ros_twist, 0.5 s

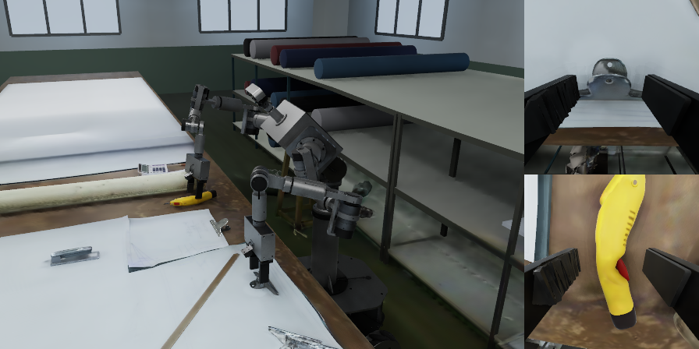R 647 -24 51, 16 7 -98, 33 -94 -1, 72. L 530 671 52, 1 0 -100, 12 -99 0, 72. Base. Camera 832 1871 825, -24 -91 -34, -97 25 0

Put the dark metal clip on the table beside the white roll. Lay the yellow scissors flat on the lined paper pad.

right_twist: {linear: {x: -0.002, y: 0.000, z: -0.020}, angular: {x: 0.00, y: 0.00, z: 0.00}}
right_gripper: {position: 0.072}
left_twist: {linear: {x: 0.003, y: 0.000, z: -0.021}, angular: {x: 0.00, y: 0.00, z: -0.01}}
left_gripper: {position: 0.072}
cmd_vel: {linear: {x: 0.000, y: 0.000}, angular: {z: 0.000}}
